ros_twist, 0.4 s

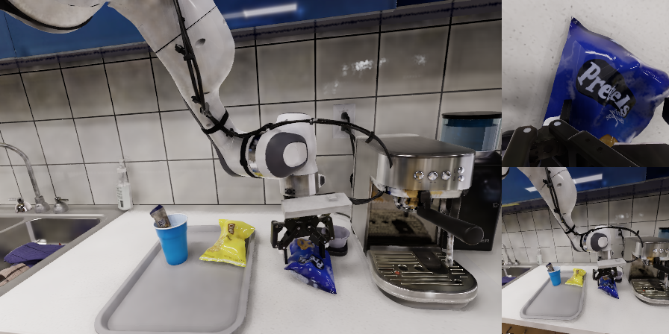R 521 -328 38, -10 -5 -99, -33 94 -2, 87. Camera -3 -337 414, 94 22 -25, 21 -97 -7

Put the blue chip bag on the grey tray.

twist: {linear: {x: -0.001, y: 0.001, z: 0.001}, angular: {x: 0.01, y: 0.01, z: 0.00}}
gripper: {position: 0.087}
